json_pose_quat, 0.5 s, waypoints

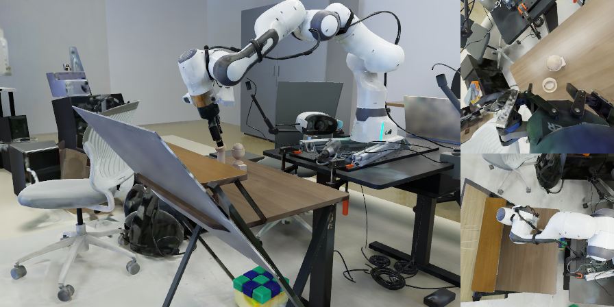R 626 -154 120, -44 -15 -88, 43 83 -36, 87. Camera 1327 1075 391, -50 -83 -22, -86 52 0
{"arm": {"position": [0.626, -0.154, 0.120], "rotation": [0.200, -0.259, -0.935, 0.136], "gripper": 0.087}}

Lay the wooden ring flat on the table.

{"arm": {"position": [0.626, -0.158, 0.096], "rotation": [0.203, -0.259, -0.935, 0.130], "gripper": 0.057}}
